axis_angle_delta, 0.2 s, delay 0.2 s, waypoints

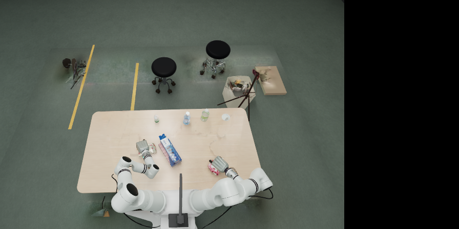R 255 -326 58, 0 0 -100, 69 73 0, 97, tips -28 76 134, -32 163 131, -37 89 85, -45 91 64, -61 91 54. L 392 222 57, 3 -9 -100, 94 33 0, 99, tips -5 74 136, 5 163 135, 16 87 86, 30 90 69, 48 90 62. Camera -90 31 1440, 50 -2 -87, -2 -100 0

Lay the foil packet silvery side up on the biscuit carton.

right position: 0.0 0.1 0.1; rotation: -0.37 -0.46 0.80 0.8; gripper: 10.3; thumb: 0.0 0.1 0.0; index: 0.0 -0.1 0.0
left position: 0.3 0.0 -0.5; rotation: 0.61 0.57 0.55 0.8; gripper: 10.3; thumb: 0.0 0.1 0.0; index: 0.0 -0.1 0.0
